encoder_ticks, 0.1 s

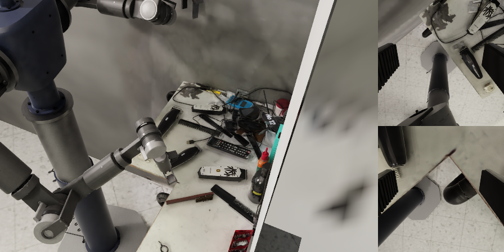R joints -50 83 63 -90 36 110 -2, 501 -125 60, 9 24 -97, 63 -77 -13, 75. L joints -5 104 55 80 84 -147 -157, 459 387 404, -1 -1 -100, 67 -74 0, 75. Camera 732 -804 1057, -16 67 -72, 97 23 0
1476,2991,2769,1019,2456,3301,2024,75,1991,3235,2670,2955,3007,377,258,75

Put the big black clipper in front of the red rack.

1518,3116,2635,1089,2465,3182,1953,75,1991,3235,2670,2955,3007,377,258,75
